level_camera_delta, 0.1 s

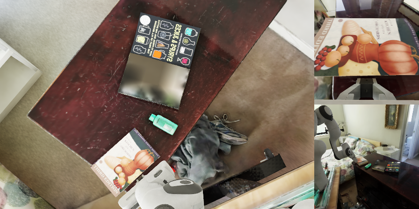R -51 1312 -79, -25 93 28, 75 0 66, 0. Camera 1340, 0 99 13, 100 0 0

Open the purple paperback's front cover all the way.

R491486511500500499500
